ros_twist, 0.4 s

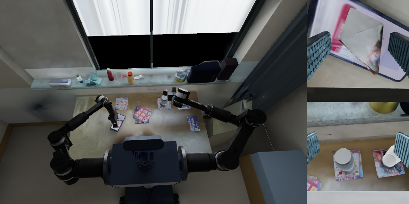R 572 -220 320, 72 -6 -69, -9 -100 0, 83. L 447 261 25, 1 0 -100, 100 1 1, 69. Camera -133 -28 1413, 49 -3 -87, -5 -100 1

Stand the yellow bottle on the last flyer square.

right_twist: {linear: {x: 0.000, y: 0.000, z: 0.000}, angular: {x: 0.00, y: 0.00, z: 0.00}}
right_gripper: {position: 0.084}
left_twist: {linear: {x: -0.002, y: 0.001, z: 0.030}, angular: {x: 0.00, y: 0.00, z: 0.00}}
left_gripper: {position: 0.084}
